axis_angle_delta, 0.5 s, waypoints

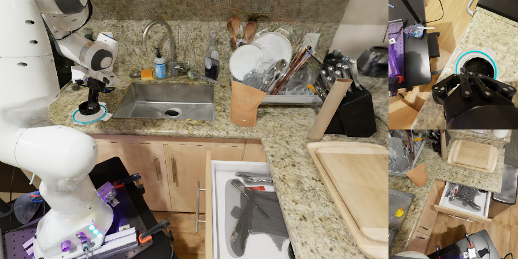R 150 476 217, -47 8 -88, 18 98 -1, 8. Camera 83 -461 764, 45 63 -64, 82 -58 0

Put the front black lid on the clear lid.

position: -0.8 1.3 -3.0; rotation: 0.12 -0.78 0.61 0.2; gripper: 0.0
